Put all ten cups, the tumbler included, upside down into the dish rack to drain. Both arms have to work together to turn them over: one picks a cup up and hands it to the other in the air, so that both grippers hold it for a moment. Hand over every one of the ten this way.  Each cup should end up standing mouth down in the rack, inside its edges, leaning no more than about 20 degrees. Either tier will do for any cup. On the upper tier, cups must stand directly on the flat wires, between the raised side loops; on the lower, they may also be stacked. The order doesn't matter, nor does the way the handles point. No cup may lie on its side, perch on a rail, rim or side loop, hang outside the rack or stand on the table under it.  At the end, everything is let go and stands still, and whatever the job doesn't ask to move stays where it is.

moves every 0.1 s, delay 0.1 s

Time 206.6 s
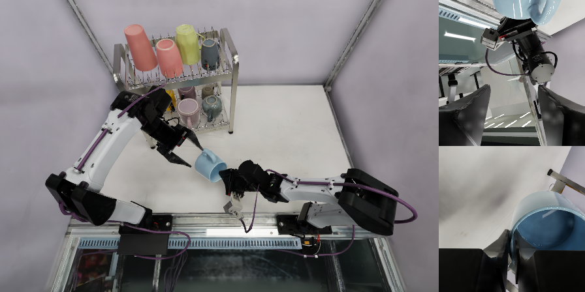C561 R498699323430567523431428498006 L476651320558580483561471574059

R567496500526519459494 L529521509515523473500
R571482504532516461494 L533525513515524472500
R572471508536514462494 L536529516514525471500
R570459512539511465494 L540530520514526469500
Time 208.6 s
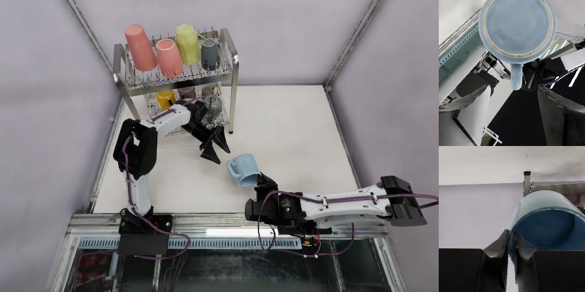C561 R531685321486564575401496486006 L499673333579540454557423530059

hold
hold
hold
hold
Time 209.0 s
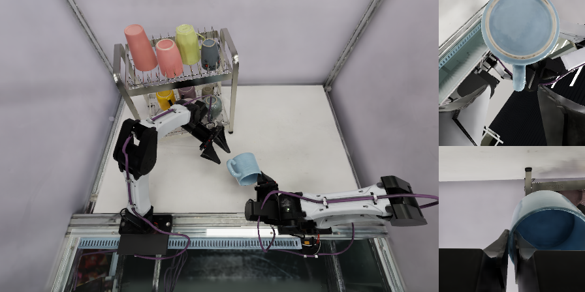C561 R532684321487563577401496486006 L499673333579540454556423529059

L504504500502499503500
L508509499504498505500
L517509490504498504500
L522509480504499505500
L519507480503499505500
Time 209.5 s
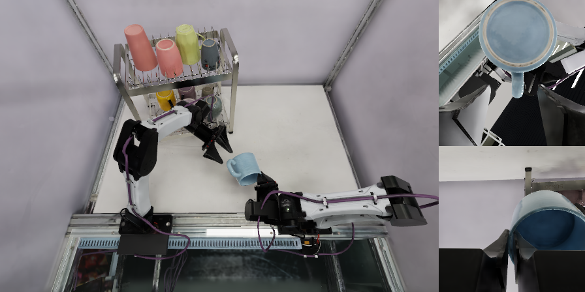C561 R532684321487563577401496486006 L502675332579541455556422528059

L517505483503498504500
L512507488502496504500
L510509487501496504500
L509508488501497504500
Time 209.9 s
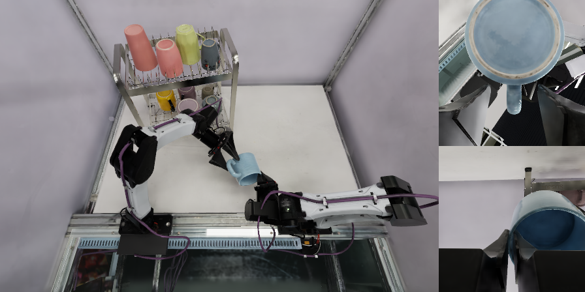C561 R531684321487563577401497486006 L508675326579542455557422527059

L509507489502497504500
L507506492502497504500
L504507493502497504500
L504502494501498503500
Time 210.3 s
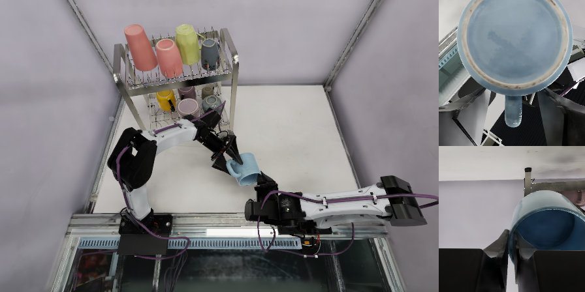C561 R531684321487563577401497486006 L510675323579542455557423528059

L503499493501500501500
L502499494
L500500496
L500500497501499502460
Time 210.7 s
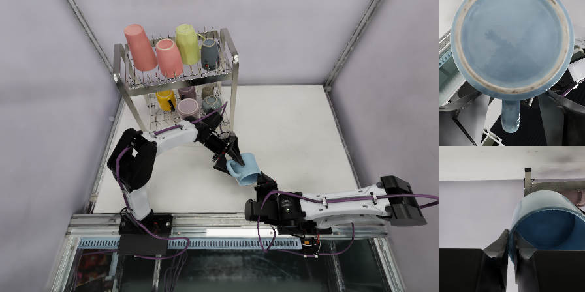C561 R531684321487563577401497486006 L511675322579541454557423528059

L500500498501499502460
R498501499 L500499498501499501460
R496500499 L501501499502499501478
R495500499 L501501499503499501482
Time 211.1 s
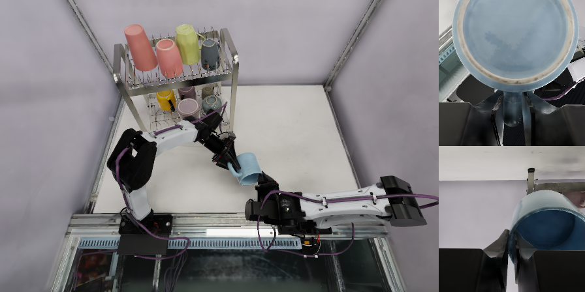C561 R533685321489563577401498487006 L511675321578541454557423529017

R495500499 L501501499503499501485
R495500499 L501501499502499501485
R496500499 L501501500502499501485
R496500499 L501502500
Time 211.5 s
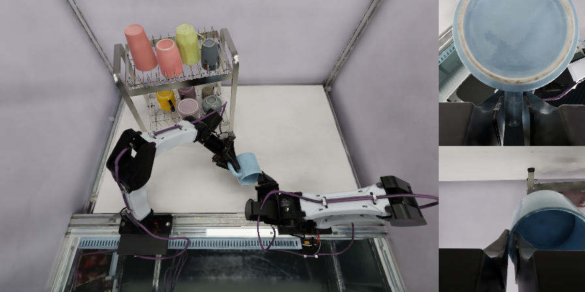C561 R532685321488563577401497487006 L511675321578542454558423529016

R496500499 L501502499
R496500499 L501502500
R496500499 L502502500
R496500499 L502502500
R496500499 L502502500
R496500499 L502502500
R496500499 L502502500
R496500499500498501524 L502502500
R496500499500498501524 L502502500
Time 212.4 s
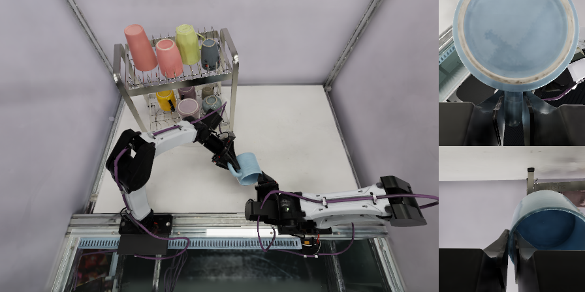C561 R532684321488563577401497487007 L511675321578542454558424529016

R497500499500498501521 L502502500
R505506498498499496500 L500497499
R506507498498499496500 L500496499
R506507498498499496500 L500496499
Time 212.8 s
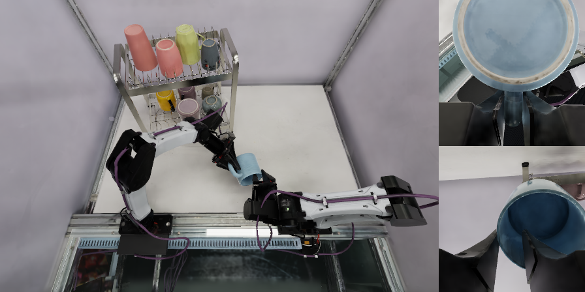C561 R530683322485561578401493486029 L511676321578545456559425528016

R506507498498500496500 L500495499
R506507496498500496500 L500495499
R506507494498500496500 L500495499
R508506482498500497500 L500495500
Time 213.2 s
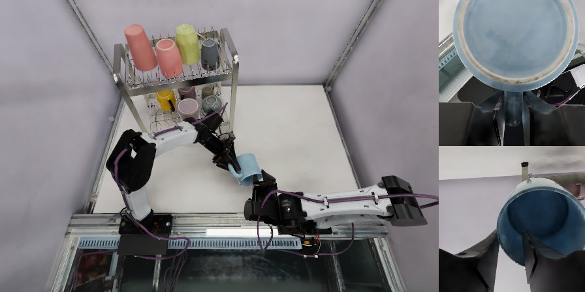C561 R530683321484561577401494485029 L511677321578545455560425528016

R509503472498501498500 L500495501
R512501462498503498500 L493495504507500499490
R515496458498505500500 L487495507514499500490
R517495467498507502540 L473495513530497503490
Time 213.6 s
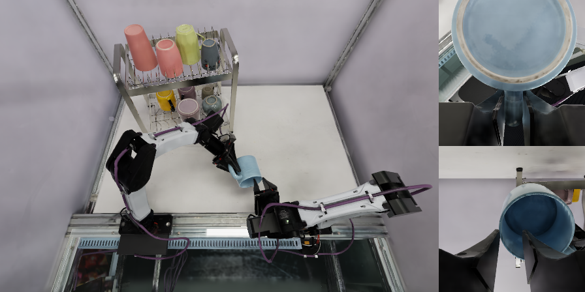C561 R530683312482562576402498478030 L511676319577545455560424526016

R523497481499510502540 L460497518541495507490
R527500498499512498540 L449501521549492511490
R524501504500510496523 L445506523552491515490
R517501504500508496518 L442512525553488518490
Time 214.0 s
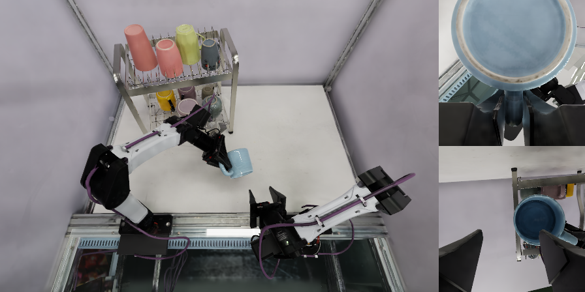C561 R531682304479562576402492480077 L501671322578558479559420499016

R514501503500506496508 L442515529553486520490
R512501502500505496500 L441515535554482521490
R511501502500504495500 L441510542556480521490
R509501502500503495500 L441504548557476521490
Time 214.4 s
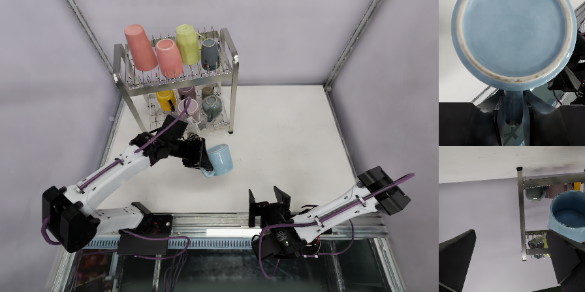C561 R533682304482562576402492484090 L481672323568570523573439468016

R507501502500502496500 L440498552557473521490
R504500501 L438492554555468521490
R502500501 L437486555554464521490
L435481555551460520490
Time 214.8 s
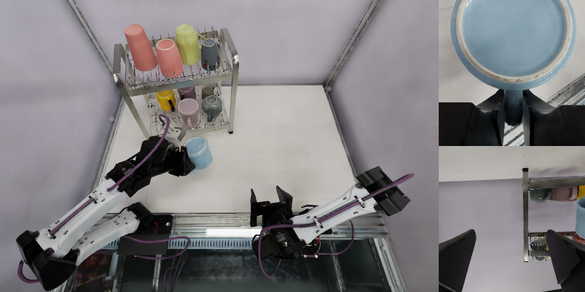C561 R535682304486563577401495486090 L465676328549559564587470462016

L433475554549456518490
L441471548541459513490
L449467541535463509490
L464465532526472504490
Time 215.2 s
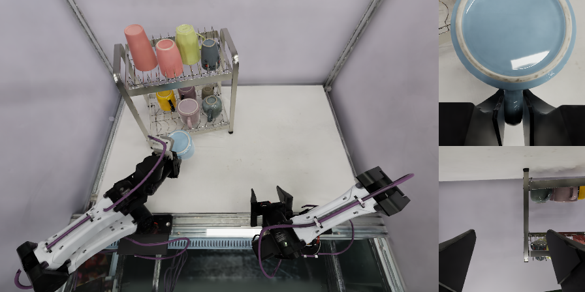C561 R535682304486563577401495486090 L452678335524541588597494476016

L475467524520478501490
L483472518514483500490
L486477515511486500490
L487481513509488500490
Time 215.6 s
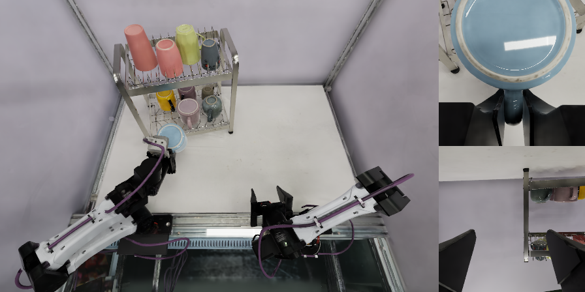C561 R535682304486563577401495486090 L448674339513530595599499486016

L488481512508488500490
L488483511508489499490
L489485510507490499490
L491485507506492498490
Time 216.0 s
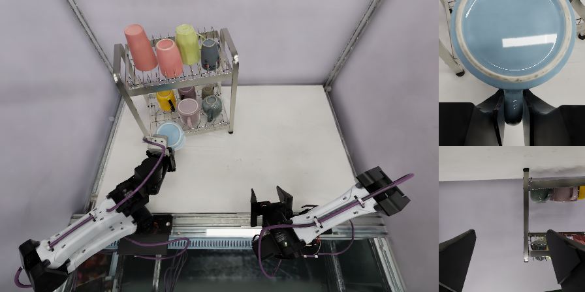C561 R535682304486563577401495486090 L447672341509526596600501491016

L492488505505493498490
L494492503503495499490
L496495501501497499490
L499498500
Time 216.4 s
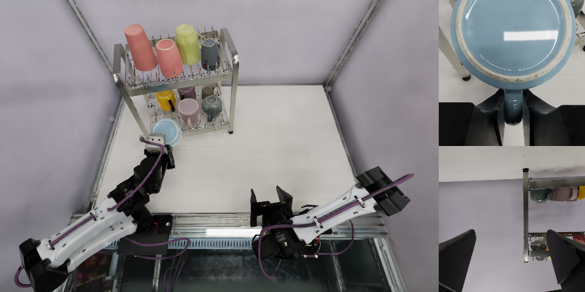C561 R534682304486563577401495486090 L444669343503522598600500497016

hold
hold
hold
hold
hold
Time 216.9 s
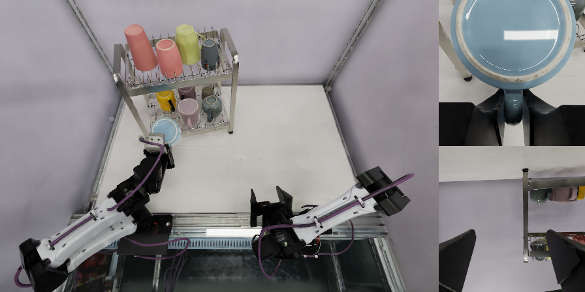C561 R534682304486563577401495485090 L444669343503521598600500497016

hold
L501503499
L501503499
L501503499
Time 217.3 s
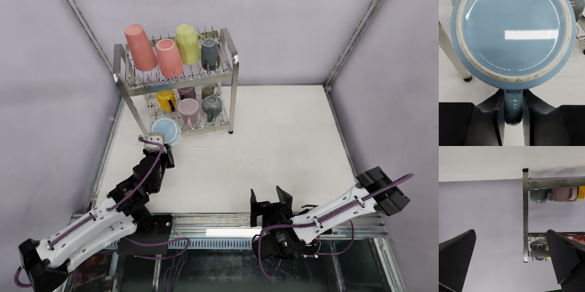C561 R534682304486563577401495485090 L444668343503521598600499498016

hold
hold
hold
hold
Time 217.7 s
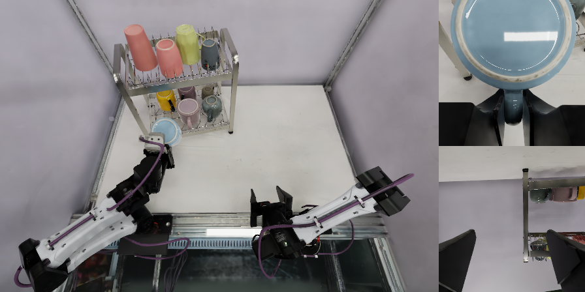C561 R534682304486563577401495485090 L444669343503522597600500497016

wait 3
L498500506501497500490
L497501512501495500490
L493503528502487500490
L489502542504481499490
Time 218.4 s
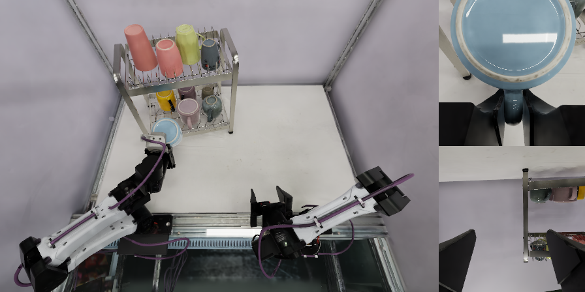C561 R534682304486563577401495485090 L445671344502524597600501498016

L485499555507475498490
L482493560510471496490
L481488562513469495490
L480481561515468493490
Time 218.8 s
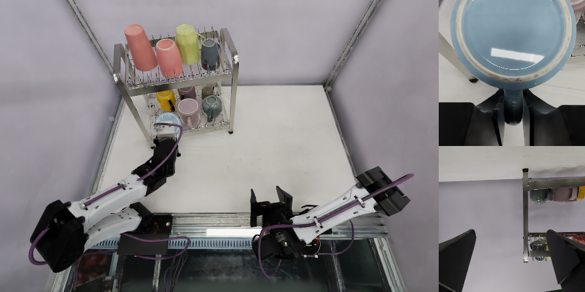C561 R534682304486563577401495485090 L441680361478529593597509521016

L479487555510470492490
L476497547504472491490
L476509533496477490490
L476522521487482490490
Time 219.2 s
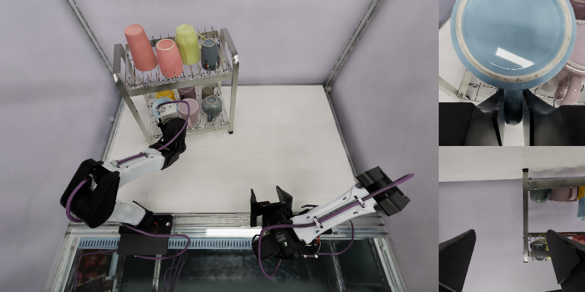C561 R534682304486563577401495485090 L439677380458527587590498544016

L478533507479487490490
L483540499473493489490
L488542493473496490490
L491541488475499491490
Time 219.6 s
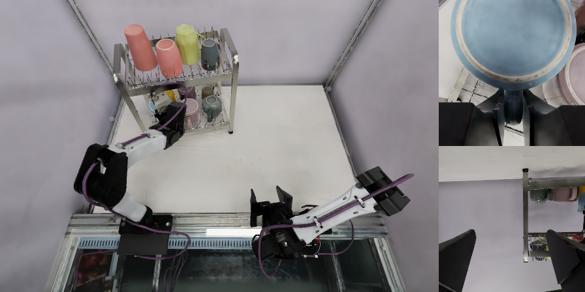C561 R534682304486563577401495485090 L434682386454543578585494553016

L493535485481499495490
L494527485486499498490
L494517487491499500490
L494509491495498501490
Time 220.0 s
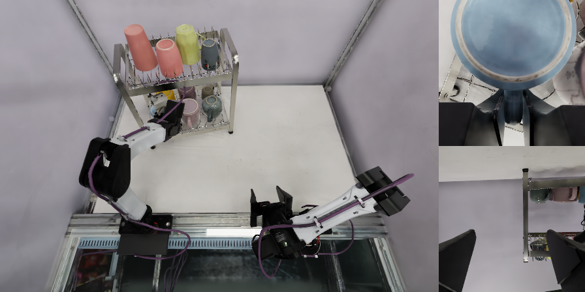C561 R534682304486563577401495485090 L434691385459558570585496553016

L492504493497498502490
L491503493497497503490
L491503493497497503490
L490503493497497503490
